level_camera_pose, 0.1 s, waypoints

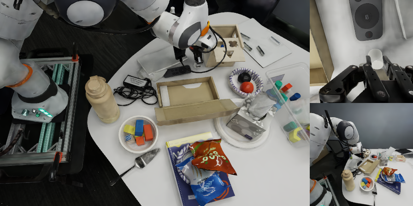R 208 770 610, 22 98 1, -8 0 100, 26. Camera 804, 0 89 45, 100 0 0
R552692402522598501492500600026

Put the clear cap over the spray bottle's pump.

R548674406521598501493500600000
